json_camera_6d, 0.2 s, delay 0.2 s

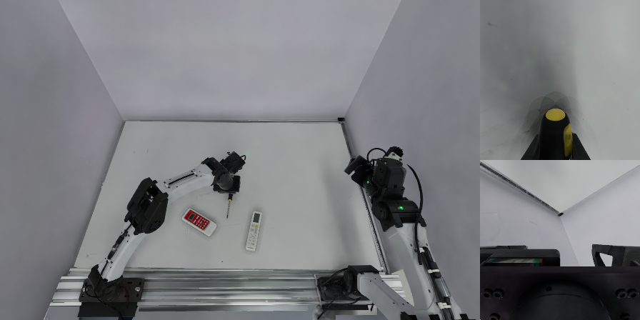R 405 26 811, 22 -40 89, -83 -56 -5, 96. L -36 121 1058, 19 36 91, 98 1 -21, 24. Camera 964, 0 -56 -83
{"right": {"position": [0.405, 0.026, 0.811], "rotation": [-0.522, 0.724, 0.451, -0.825, -0.563, -0.052], "gripper": 0.096}, "left": {"position": [-0.036, 0.121, 1.058], "rotation": [0.084, -0.932, 0.351, 0.978, 0.011, -0.207], "gripper": 0.024}}

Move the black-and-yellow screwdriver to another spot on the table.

{"right": {"position": [0.405, 0.026, 0.811], "rotation": [-0.522, 0.724, 0.451, -0.825, -0.563, -0.052], "gripper": 0.096}, "left": {"position": [-0.042, 0.119, 1.047], "rotation": [0.084, -0.923, 0.376, 0.984, 0.016, -0.179], "gripper": 0.000}}
